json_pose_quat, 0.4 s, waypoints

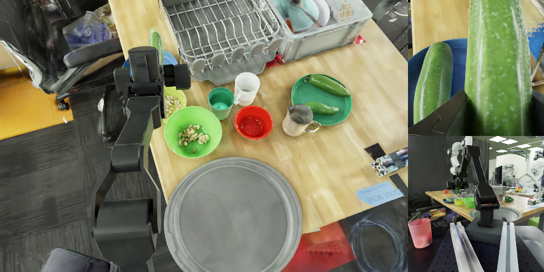R 486 384 139, 66 53 -52, 62 -78 0, 32. Camera 164 6 743, 35 24 -91, 56 -83 0
{"arm": {"position": [0.486, 0.384, 0.139], "rotation": [0.163, -0.824, -0.287, -0.460], "gripper": 0.032}}

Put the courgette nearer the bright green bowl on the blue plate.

{"arm": {"position": [0.547, 0.451, 0.094], "rotation": [0.175, -0.812, -0.300, -0.468], "gripper": 0.026}}
